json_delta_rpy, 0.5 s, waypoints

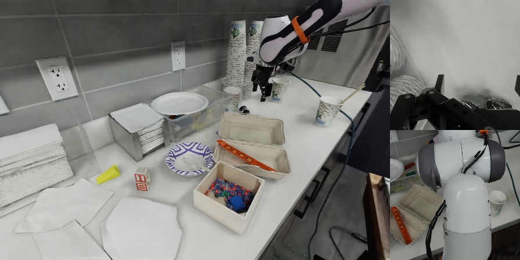R 589 -387 74, 7 -19 -98, -69 70 -18, 88. Camera 376 502 430, 46 -71 -54, -84 -55 0

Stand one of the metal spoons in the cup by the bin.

{"arm": {"position": {"x": 20.3, "y": 77.1, "z": -4.9}, "rotation": {"roll": 27.1, "pitch": -12.9, "yaw": -18.9}}}
